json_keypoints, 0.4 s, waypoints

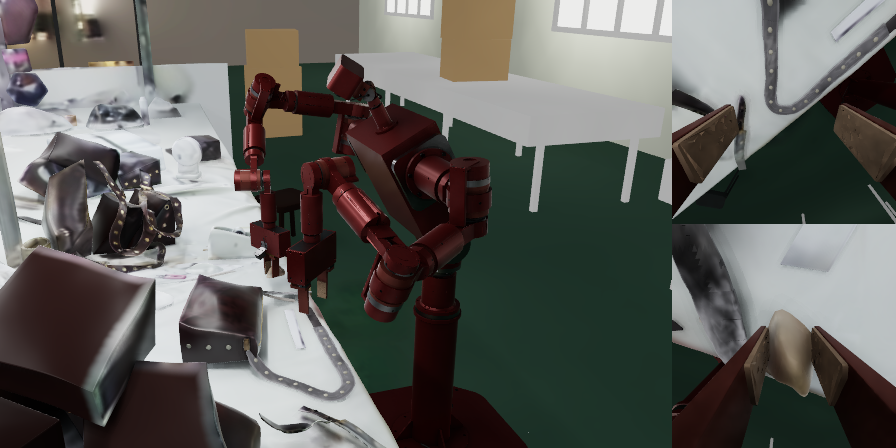R 480 -150 64, -1 3 -100, 42 -91 -3, 28. L 489 355 214, 0 0 -100, -70 -71 0, 74. Base. Head -22 60. Camera 821 1575 853, -28 -90 -34, -95 30 0
{"right": {"points": [480.7, -152.6, 184.1, 469.5, -127.7, 64.8, 489.8, -171.6, 63.5]}, "left": {"points": [489.6, 355.1, 334.1, 456.1, 321.7, 214.3, 522.2, 388.4, 214.0]}, "base": [0.0, 0.0, 0.000], "head": [-0.383, 1.049]}

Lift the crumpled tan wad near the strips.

{"right": {"points": [505.7, -163.6, 207.9, 499.2, -143.9, 88.7, 501.0, -174.2, 87.5]}, "left": {"points": [489.5, 355.1, 334.1, 456.1, 321.6, 214.2, 522.2, 388.4, 214.0]}, "base": [0.0, 0.0, 0.001]}
